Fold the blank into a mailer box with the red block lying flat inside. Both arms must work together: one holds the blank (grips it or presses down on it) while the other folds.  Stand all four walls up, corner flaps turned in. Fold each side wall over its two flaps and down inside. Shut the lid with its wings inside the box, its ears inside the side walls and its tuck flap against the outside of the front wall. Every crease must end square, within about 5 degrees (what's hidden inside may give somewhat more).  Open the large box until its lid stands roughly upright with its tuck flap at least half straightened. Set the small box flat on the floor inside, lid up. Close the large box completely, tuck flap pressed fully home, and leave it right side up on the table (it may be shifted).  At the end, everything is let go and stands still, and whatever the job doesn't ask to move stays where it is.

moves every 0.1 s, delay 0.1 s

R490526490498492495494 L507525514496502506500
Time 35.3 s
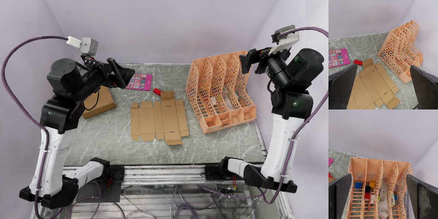C559 R583605379476505597594477524092 L470615363552505585581466452091

R479552479496484489494 L513550528491503511500
R470572469495477484489 L519574541487504516500
R464568464499472481493 L522583547487505519500
R462563464501469480490 L523583549488506520495
R462566467501468480494 L520577547490506520495
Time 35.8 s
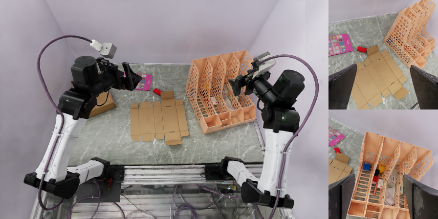C559 R576631370460519590585470544079 L474638373554527580583469454091

R462569467500468480490 L519569544493506519495
R461576467498467480493 L519566544494506518500
R460578464497467481489 L520570545494507518500
R462578462497467481493 L520574546492506519500
R463579462496468481490 L520573546492507519500
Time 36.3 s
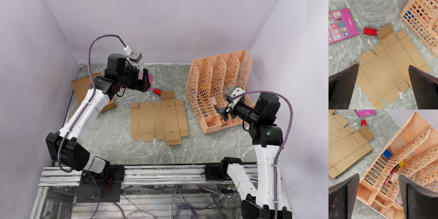C559 R564660357437534570555456571064 L482670390550555567586480453086

R465579462496469481493 L520568547493507519500
R467580463496470481489 L520562548494507518494
R471580465497472480493 L519562546494507518494
R473580467497474480490 L519566544492507519494
R474578470498475481494 L518570540489507520500
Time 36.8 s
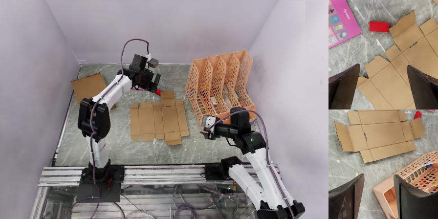C559 R550693341425556535510457590049 L489702409539575553586492449080

R484550484502484487500 L511548525492505515500
R493522499504493493500 L502525508495503509500
R498500509506499499500 L495502494498502505500
R498495509505500501500 L497487497
R498497506503500501500 L499486499
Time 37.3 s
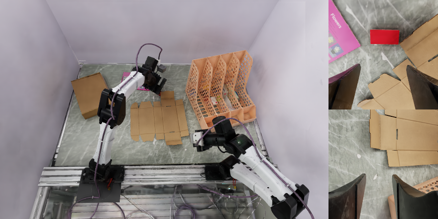C559 R545710334428567521488459590045 L492720418530585543584498445079

R498498504 L499486499
R499498503 L500486499
R499500501 L501486500
L501486501
L502490501
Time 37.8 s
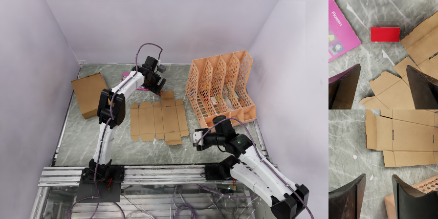C559 R545709335428565522488456589045 L492719417530585543583499445079

L502495501
L502501500
L501504500
L501504500
L500504500
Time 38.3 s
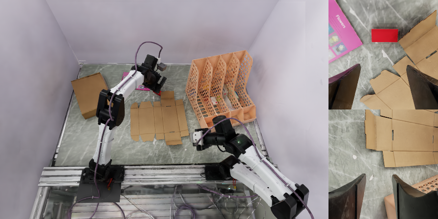C559 R544709335428565522488456589045 L492716417530584545583499444079

L500504501
L500504501
L500504501
L500504501
L500504501
L500503501
L500503501
L500503500
L500504500
L500505500
L499505500
R479514497508503495500 L500504500
R458528494516506491500 L500504499
R445538494521508490495 L500504500
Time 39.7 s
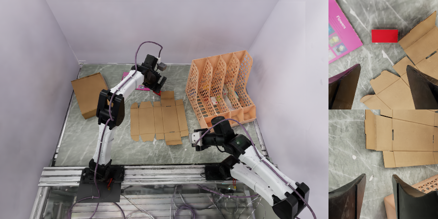C559 R542712333429567521483455587045 L492716417531584545583499444079

R448533512524518493495 L499502500
R460521535521524502500 L500501500
R463511541517521510500
R472495534512515515500
R485492521507509511500
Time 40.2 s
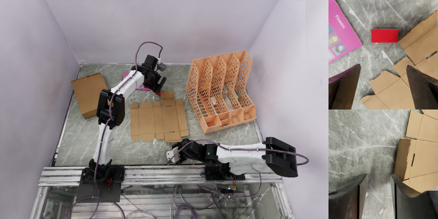C559 R525731331442573536478443579039 L492716417530584544583499444079

R500500500500500500500
hold
R501500498
R501500498
R504490498495501500500
R507479497491503501500
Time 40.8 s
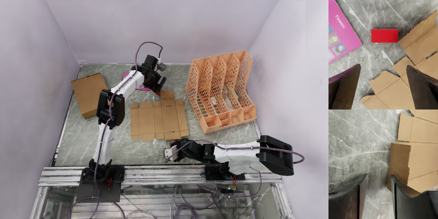C559 R524731333441570539481441578039 L492716417530584544583499444079

R509469496487504502500
R505460495485505504500
R499466504480503502500
R498478511477501499500
R498488511479500497500
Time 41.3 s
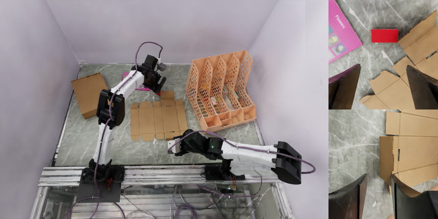C559 R526721334440573534487449585039 L492716417530584544583499444079

R494501501484496498500
R492508491489493499500
R490506493493494502500
R490501497496496502500
R489498501498497504500
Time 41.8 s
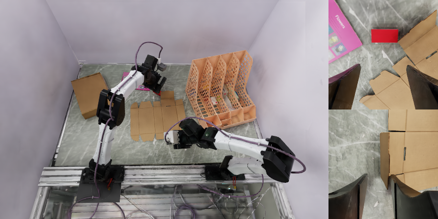C559 R527724337446582519487469594039 L492716417530584544583499444079

R488497503499497504500
R488498504499498504500
R488499504499498504500
R488499504500498504500
R488498504500498505500
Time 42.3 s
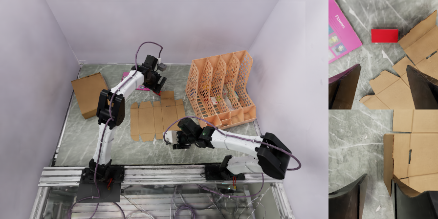C559 R526727337447583516486473595039 L492716417530584544583499444079

R489496503500498505500
R491494503500498504500
R492494502501498504500
R493494501501498503500
R493493501501498503500
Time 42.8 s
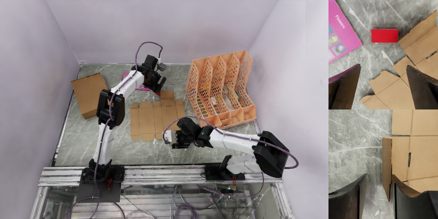C559 R524728338446583515486473595039 L492716417530584544583499444079

R494494501501498503500
R495495501
R496495502
R497495502
R498496501
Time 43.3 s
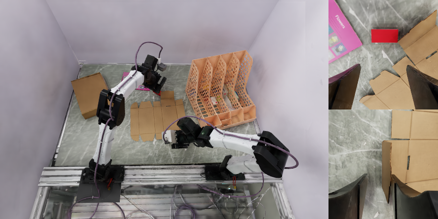C559 R523727338444582514485473595039 L492716417530584544583499444079

R498496501
R498496502
R499496502
R499496502
R499497501
R499498501
hold
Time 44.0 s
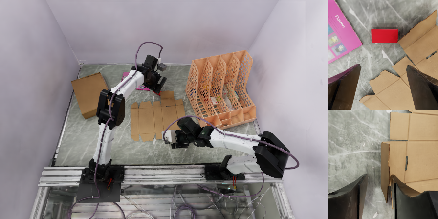C559 R523726338443581515485472595039 L492716417530584544583499444079

hold
hold
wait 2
R501501500499501499487
R501501500499501499487
R501501500499501499491
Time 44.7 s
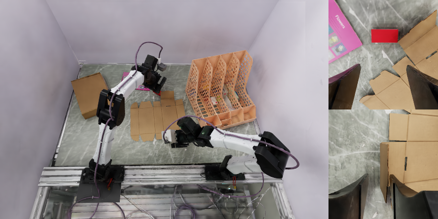C559 R522726338443581515485472595031 L492716417530584544583499444079

R502503499
R503504498
R503504499
R503504499499500499487
R502503499499500499487
R502503499499500499490
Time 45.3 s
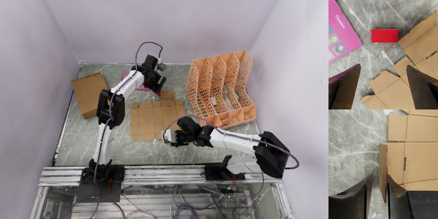C559 R522725338443581515485472595019 L492716417530584544583499444079

R501503498
R501502498
hold
R500500499500500500486
R501500499500500500486
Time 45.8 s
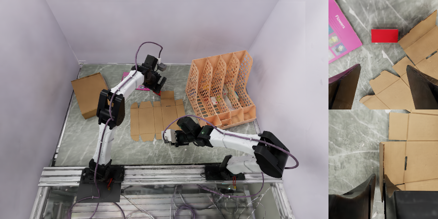C559 R523726338443581515485473595010 L492716417530584544583499444079

R501500500500500500494
R501500500
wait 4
R487501494505504500500
R473502488509507499500
R475501489509507500500
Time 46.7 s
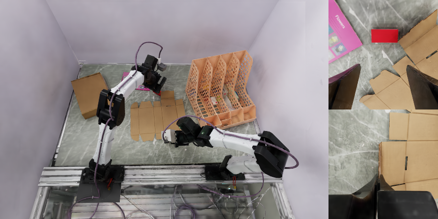C559 R522726337444581516486471595001 L492716417530584544583499444079

R470501493511511501500
R466497499514515502500
R470496502513514503500
R464494499514514503500
R463494498514516504499
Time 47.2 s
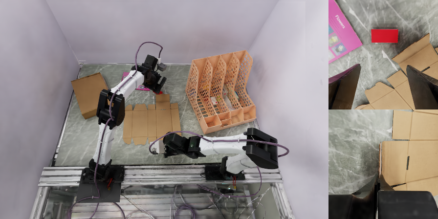C559 R511729329448581528489462592001 L492716417530584544583499444079

R468494500512514503499
R467494497512513504499
R473494500512513504499
R471494498513513504499
R477493499510510504499
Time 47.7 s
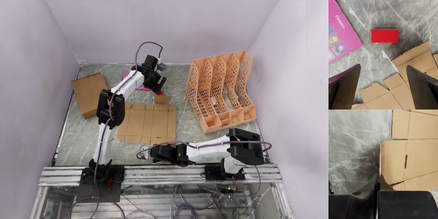C559 R502729326452577542498452588001 L492716417530584544583499444079

R481493500509509504499
R484493502508509504499
R484493500508508503499
R485494499508507502499
R487494500507507502499
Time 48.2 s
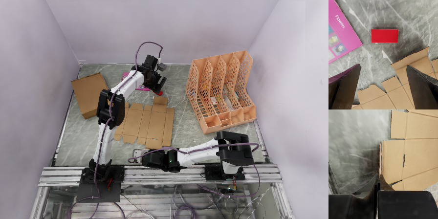C559 R494729324454573551505445583001 L492716417530584544583499444079

R488494500507506502499
R489495500507506502499
R490495500507506502499
R491495500506505502499
R494494502505504502499
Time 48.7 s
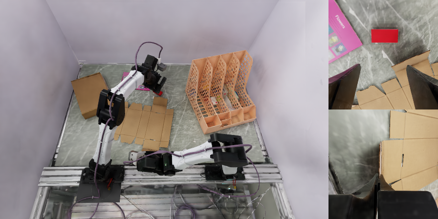C559 R491730322456570556509441581001 L492716417530584544583499444079

R496494503505503501499
R497494503504503501500
R496494503504503502500
R497494502504503502500
R497495502504503501500
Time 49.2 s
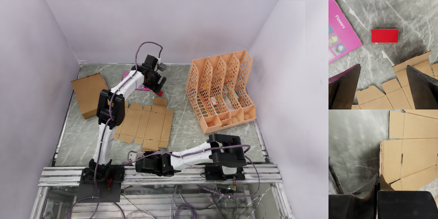C559 R490729322457570557510441580001 L492716417530584544583499444079

R498497502503502501500
R499498501
hold
hold
hold
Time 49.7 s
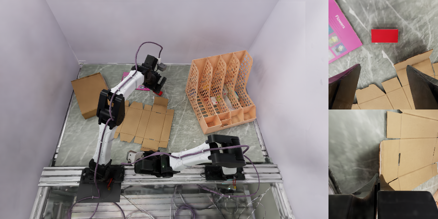C559 R489728323457567561512438577001 L492716417530584544583499444079

hold
R500501500499499500515
R500501500499500500515
R500501500499499500512
hold
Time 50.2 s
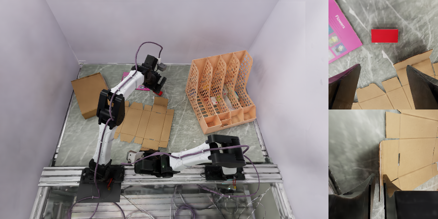C559 R489728323457567561512438577014 L492716417530584544583499444079

hold
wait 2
R500501500500499500515
R500501500500499500515
R501501500500500500511
R502501500
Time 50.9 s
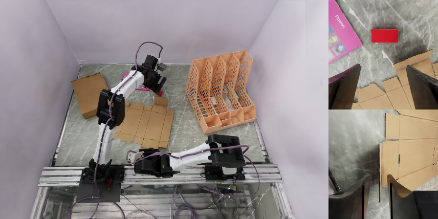C559 R489728323456567561513438577029 L492716417530584544583499444079

R502501500
R502502500
R508489492500499499500 L504511505
R513477485 L509522511
R517464478500498499500 L513531516
R519455473 L516535518
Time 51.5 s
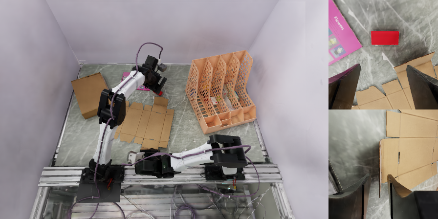C559 R490726321456567560511438578029 L493720419530585544583499444079

R532465495492504510500 L515527516
R545476518484510519500 L514517515
R555485536476514527500 L512507513503499498500
R552489540471515532500 L511504513503498498500
R539490534470512536500 L509505511502498498500
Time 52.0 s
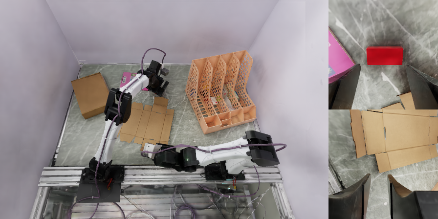C559 R508715325450568554527453584029 L496732423529586542583499444079

R531491528469509538500 L509507509
R520499526476502531492 L507506505
R510504524483495525492 L506502503
R498511524492487519483 L505498502
R492513526498483515488 L505496502
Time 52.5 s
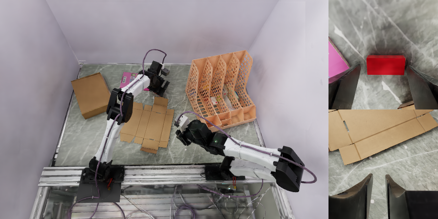C559 R526715344437562547555492583021 L497735425529585543583499444079

R489513530503481514481 L505496502
R488509533507480514489 L505497502
R486498523508483513500 L503498501
R484489512509486510500
R483483502508489508500 L499502500
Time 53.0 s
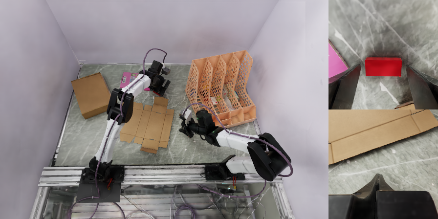C559 R529726355428558538548502588000 L499733426530584544583499445079

R486487499506492506500 L499502500
R490491499504494504500 L499502499
R492493498503495503500
R494496498501496502500
R496498498
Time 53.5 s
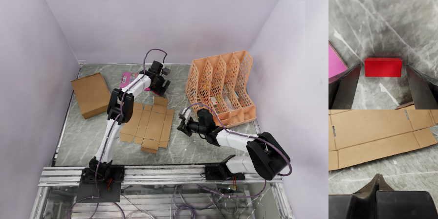C559 R526722356421551535540499592000 L499734426530585544584499445079

R498499499
hold
hold
hold
hold
L499500500500500500487
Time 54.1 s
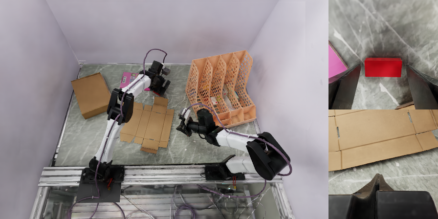C559 R525721355420550534538499592000 L499734426530585544584499445079

L499500500500500500487
L499500500500500500491
hold
hold
hold
L499500499500500500489
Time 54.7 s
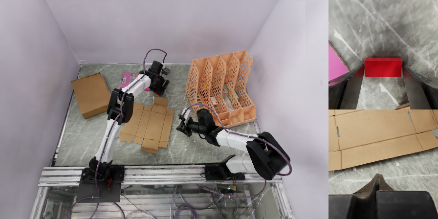C559 R525722355420550533538499592000 L499734426530584544584499445066

L499500499500500500489
L499500500500500501492
hold
hold
hold
L499499499500501500486
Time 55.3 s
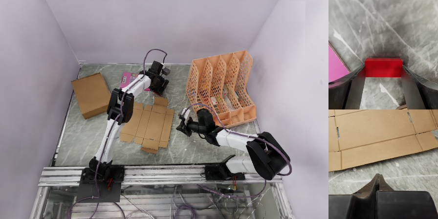C559 R525721355420550534538499592000 L499734426530584544584499445058

L499499499500501500486
L500499499500501500486
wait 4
L499477499
L499456499
L497445487500507500490
L496441479502513499490
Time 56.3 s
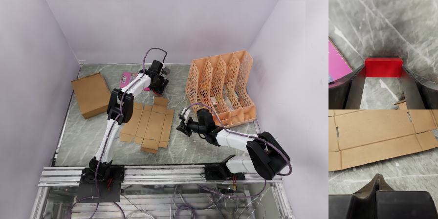C559 R525722355420550534538499592000 L498733425529586543583499445058

L491458455500525500490
L490469439500534499490
L491478431500540498490
L493481434502543496490
L496481439504544494490
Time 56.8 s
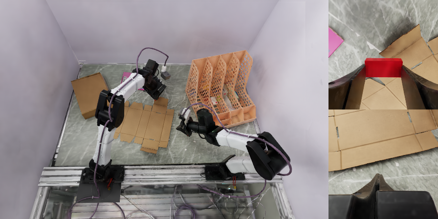C559 R525722355420550534538499592000 L494720408537588531566499425058

L496482440504545494490
L496487440503543494490
L497492440501542494490
L501504442500536495490
L506513446499532496490
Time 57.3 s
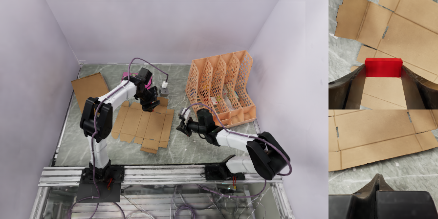C559 R525722355420550534538499592000 L490716385549586512523500403058

L509519448498528496490
L513519451498527496490
L513510467499519495490
L512500483501512494490
L511494496501506494490
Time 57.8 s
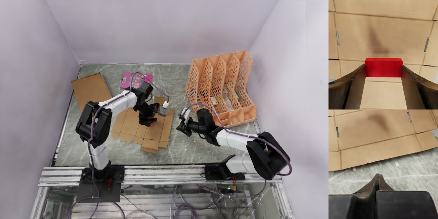C559 R525722355420550534538499592000 L490724366549587491488497401058

L509492498501503494490
L508494496499502495490
L508494496499502495490
L507495496498502496490
L505497496499501497490
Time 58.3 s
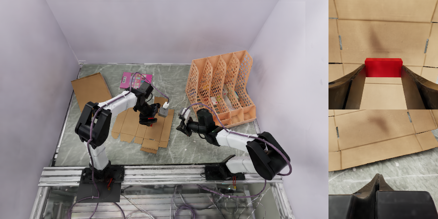C559 R525722355420550534538499592000 L492723366551585492485499401058

L503498498
L501499499
hold
hold
hold
